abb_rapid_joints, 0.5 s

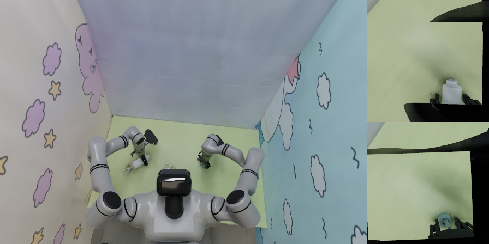R joints 48 94 -137 -79 -119 -76 -66, 306 -169 31, 0 0 -100, -87 -50 0, 41. L joints -61 -88 156 65 -82 -63 6, 334 202 24, -3 4 -100, -81 -59 1, 61. Camera -95 -13 1316, 47 -2 -88, -1 -100 2
T_ROB_R: MoveAbsJ [48.3,93.7,-137.1,-79.0,-118.6,-76.3,-65.5], vmax, fine, tool0;
T_ROB_R: g_MoveTo 41.4;
T_ROB_L: MoveAbsJ [-60.6,-88.0,155.7,65.1,-81.6,-63.0,5.7], vmax, fine, tool0;
T_ROB_L: g_MoveTo 61.1;

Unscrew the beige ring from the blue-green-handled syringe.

T_ROB_R: MoveAbsJ [48.3,93.7,-137.1,-79.0,-118.5,-76.3,-65.6], vmax, fine, tool0;
T_ROB_R: g_MoveTo 41.6;
T_ROB_L: MoveAbsJ [-65.3,-80.6,152.9,76.9,-84.4,-69.3,2.1], vmax, fine, tool0;
T_ROB_L: g_MoveTo 61.7;
